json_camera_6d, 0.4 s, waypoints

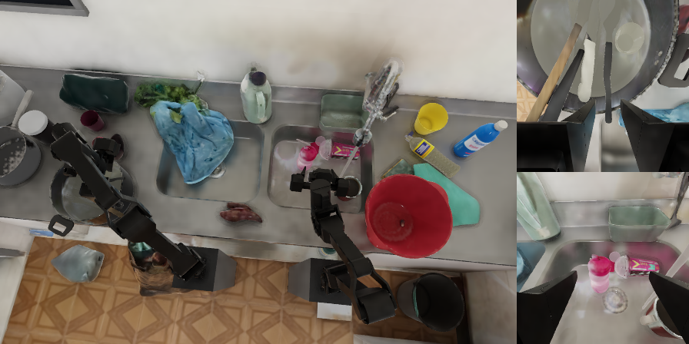R 205 -4 1059, 11 -68 72, 99 11 -5, 86. L -486 10 1003, -8 32 94, 10 -94 32, 30. Camera 1240, -1 -33 -94
{"right": {"position": [0.205, -0.004, 1.059], "rotation": [0.047, -0.725, -0.687, 0.993, 0.107, -0.045], "gripper": 0.086}, "left": {"position": [-0.486, 0.010, 1.003], "rotation": [-0.992, -0.118, -0.039, 0.099, -0.941, 0.325], "gripper": 0.030}}

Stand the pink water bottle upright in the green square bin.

{"right": {"position": [0.184, -0.018, 1.157], "rotation": [0.032, -0.670, -0.742, 0.994, 0.101, -0.048], "gripper": 0.086}, "left": {"position": [-0.486, 0.010, 1.003], "rotation": [-0.992, -0.118, -0.039, 0.099, -0.941, 0.325], "gripper": 0.030}}
